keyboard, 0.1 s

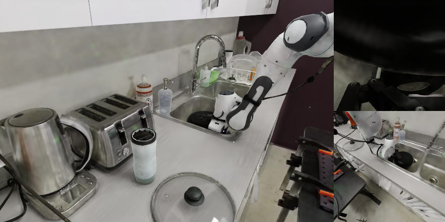R 281 684 884, -1 100 6, 98 0 18, 84. Camera 703, 1 46 89, 100 -2 0

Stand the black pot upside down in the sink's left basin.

> x40
